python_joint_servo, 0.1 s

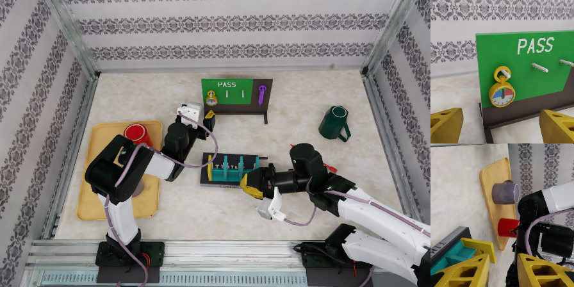R joints 41 54 28 -4 -42 -104, 144 -36 188, 6 93 -36, 14 35 92, 21. L joints -29 106 37 63 -9 -3, 428 99 146, 94 -34 -10, -33 -94 3, 61. Camera -185 17 963, 51 3 -86, 1 -100 -3
right.servo_j([0.716, 0.937, 0.492, -0.062, -0.741, -1.810])
right.gripper.move(0.021)
left.servo_j([-0.512, 1.845, 0.646, 1.107, -0.156, -0.049])
left.gripper.move(0.061)

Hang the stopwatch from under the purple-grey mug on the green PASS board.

right.gripper.move(0.022)
left.servo_j([-0.521, 1.810, 0.615, 1.102, -0.164, -0.052])
